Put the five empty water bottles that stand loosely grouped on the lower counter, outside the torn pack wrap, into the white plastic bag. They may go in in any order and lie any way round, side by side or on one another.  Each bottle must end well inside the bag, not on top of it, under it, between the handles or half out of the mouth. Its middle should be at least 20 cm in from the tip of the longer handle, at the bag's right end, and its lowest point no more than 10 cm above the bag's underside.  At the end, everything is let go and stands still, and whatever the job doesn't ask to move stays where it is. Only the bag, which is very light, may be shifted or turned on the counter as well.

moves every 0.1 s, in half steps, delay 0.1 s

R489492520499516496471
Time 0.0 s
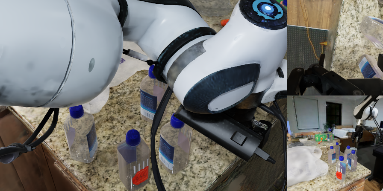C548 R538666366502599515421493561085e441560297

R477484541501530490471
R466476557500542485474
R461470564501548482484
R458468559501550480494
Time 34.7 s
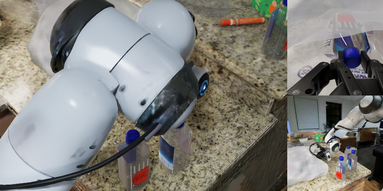C548 R471701467429530564567499575031e491597346

hold
R499496498
R499496498
R499496498
R499496498
R499496498500498500525
R499496498500498500525
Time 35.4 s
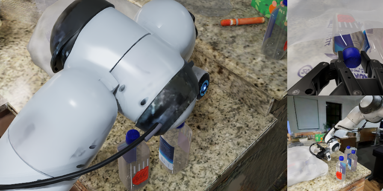C548 R472701467429530564567499575031e491597346

R499496498500498500525
R499498498500498500517
R499498496500498500508
R499498496
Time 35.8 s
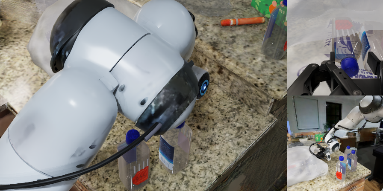C548 R472701467429530564567499575056e491597346

R499498496
hold
hold
hold
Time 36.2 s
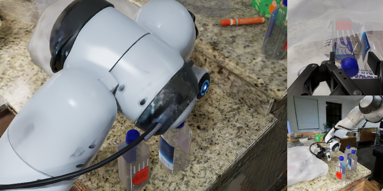C548 R472701467429529564566499575056e491596346

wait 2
R517490475492498490500
R536480456487496480500
R552468437482494473500
R541468445485496478500
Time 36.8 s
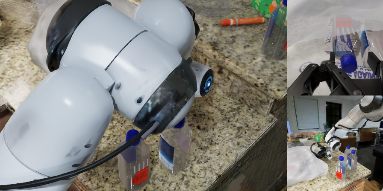C548 R475700465429534562565499576056e490594345

R537464437484496475500
R533466428482496473500
R535470422481494470500
R536462410477494463500
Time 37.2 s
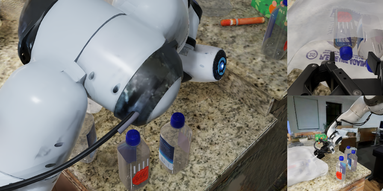C548 R482694457433547557563496578056e483584340

R535452399474494458500
R519446397471492453500
R504444398470492449500
R485446401470492447500
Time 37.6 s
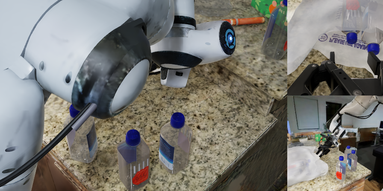C548 R488686445441566547558495581056e472574333

R475450405473492445500
R467454407475492444500
R467456407475490444500
R464458408475490444500
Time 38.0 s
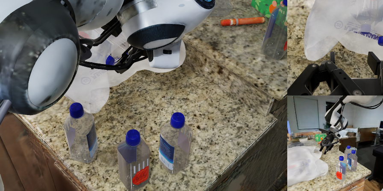C548 R484677433457584532552494585056e454565324

R464460410477488444500
R461462413477488444500
R460462415477486446500
R456464414477484446500
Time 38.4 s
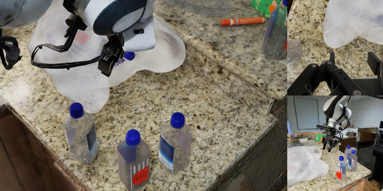C548 R479668421479596519545492589056e436561313

R454466414476482448500
R468480434483486462500
R466486431483486462500
R465490427481484462500
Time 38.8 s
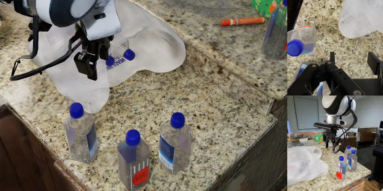C548 R472662411501600508537492593056e420562302

R471498443483486471500
R466504439483486469500
R467508438484484467500
R467514438482484466500
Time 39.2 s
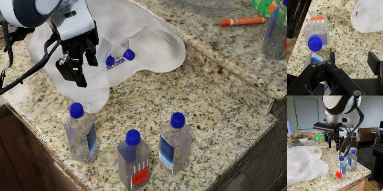C548 R467659403516599501531494595056e410566294

R470516442483486469500
R476516450486488474500
R481516460489488479500
R486516467490488483500
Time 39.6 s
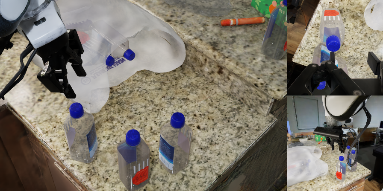C548 R462660395529596497526495596056e402570287

R488518474489490487500
R489518479488490489500
R490518481490492489500
R490518483490490489500
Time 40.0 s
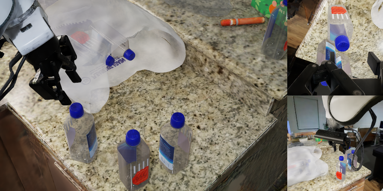C548 R460660391535593495524496597056e399574282

R490516483490490489500
R491516487492492492500
R494514492491492494500
R497514497493494496500
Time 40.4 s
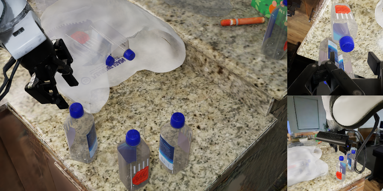C548 R459661389539592495523496597056e397575280

R498514499492494498500
R498516499492494498500
R498516499492494498500
R500514500492494498500
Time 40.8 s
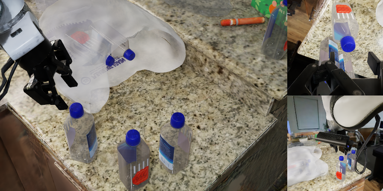C548 R458661389540592494522497597056e397576280

R501510502494496500500
R503506503
R503502505
R502500507
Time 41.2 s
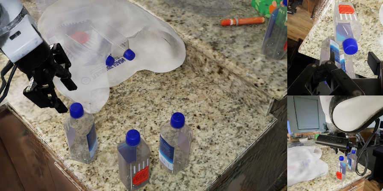C548 R458663388541591492521499598056e396576280

R500496508
R498494508
R497496505
R497498503
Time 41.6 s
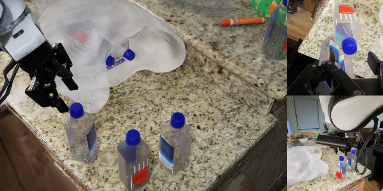C548 R459663389540591492520500598056e397575282

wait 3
R505516497
R509530498
R513540497
R517544498
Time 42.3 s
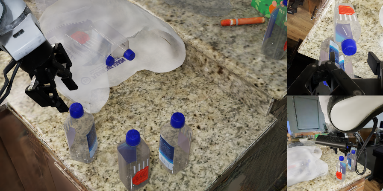C548 R459664389540591491520501598056e397575282

R516542500
R516536502
R514532502
R512528501505502497500
